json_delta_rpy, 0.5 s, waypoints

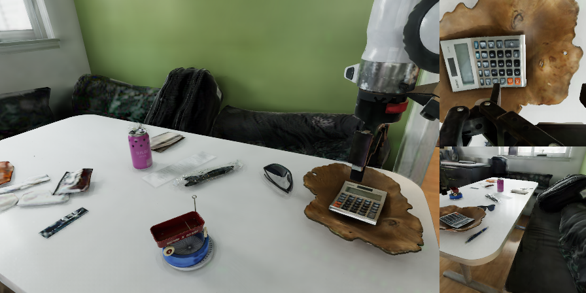R 418 60 153, 0 0 -100, -13 99 0, 88. Camera 249 570 433, 70 -57 -43, -64 -77 -2

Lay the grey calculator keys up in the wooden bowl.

{"done": true}
